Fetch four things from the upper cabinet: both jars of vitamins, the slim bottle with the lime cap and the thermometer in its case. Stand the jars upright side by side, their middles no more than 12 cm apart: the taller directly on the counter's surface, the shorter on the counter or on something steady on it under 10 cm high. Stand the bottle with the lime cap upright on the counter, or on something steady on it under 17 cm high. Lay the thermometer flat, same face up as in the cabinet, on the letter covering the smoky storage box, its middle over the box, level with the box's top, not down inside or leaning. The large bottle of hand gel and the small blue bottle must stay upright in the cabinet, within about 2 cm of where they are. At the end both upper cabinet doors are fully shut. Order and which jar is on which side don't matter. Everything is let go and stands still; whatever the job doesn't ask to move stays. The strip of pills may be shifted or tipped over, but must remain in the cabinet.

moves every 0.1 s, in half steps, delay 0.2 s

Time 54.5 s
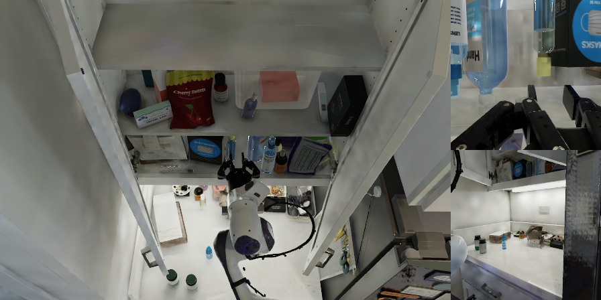C555 R514755422494522597400497494036e547805265

R471504553497500492500
R475502535497500492500
R477504525495500493500
R480506522496500495500
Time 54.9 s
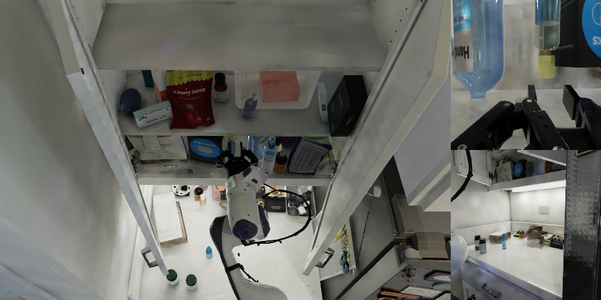C555 R512755431494522597400498494036e542805274

R480510522495500493500
R482514520496500495500
R488510515
R495506508
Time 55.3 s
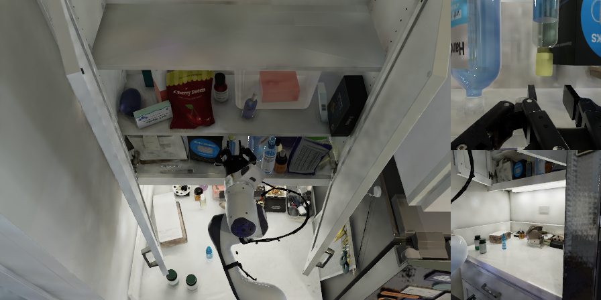C555 R511755433494523597400499494036e541805276

hold
R505498496
R504498494
R502500495
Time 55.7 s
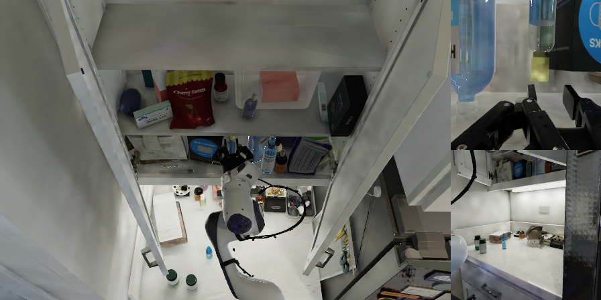C555 R510755435495523597400500494036e540806277

R500502496
R500504496
R500504496
R500504496
R500504496
R500504496
R499504496
R499506498
R499504498
R497504499
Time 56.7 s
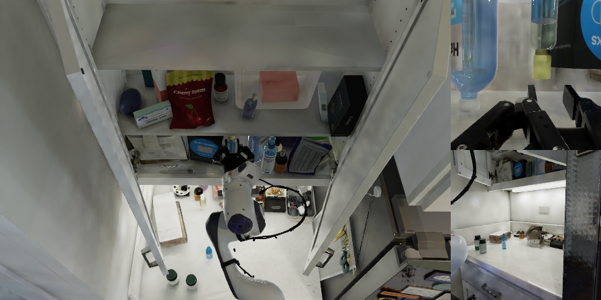C555 R510755434495523597400500494036e540805277

hold
hold
hold
hold
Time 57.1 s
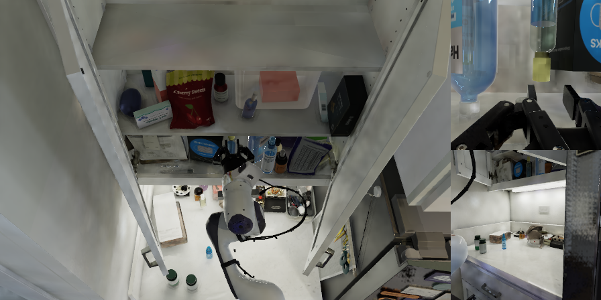C555 R510756434494524597400500494036e540805277

hold
R501502521500498500500
R504508539500496500500
R503512561
R503510578
R499502584506502498500
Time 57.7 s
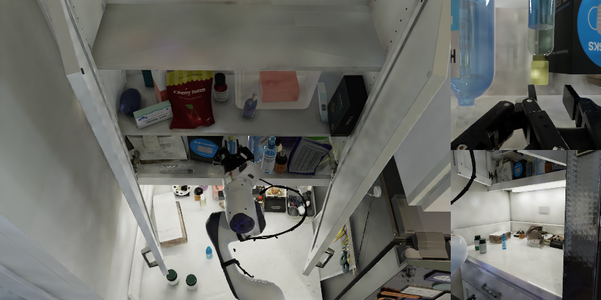C555 R510758436492526596400499492036e539806279

R496496582508502497500
R498488563508504497500
R502482546509504497500
R503478531508504497500
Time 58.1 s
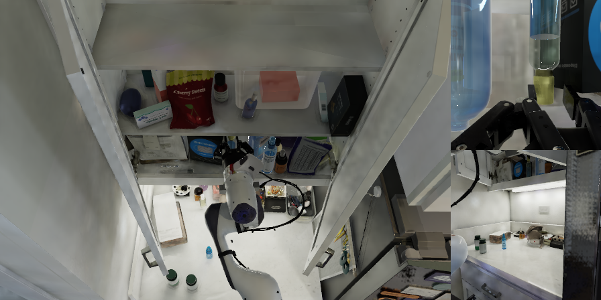C555 R509762444490527596400499490036e536807284

R504476522508502497500
R504478518506502498500
R506482517506504498500
R506488517506504498500
